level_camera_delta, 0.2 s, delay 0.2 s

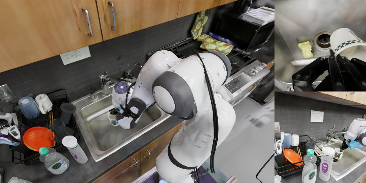R -114 804 579, -12 96 27, -91 0 -43, 8. Camera 972, 0 72 69, 100 0 0

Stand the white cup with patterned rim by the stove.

R575468516502505501492
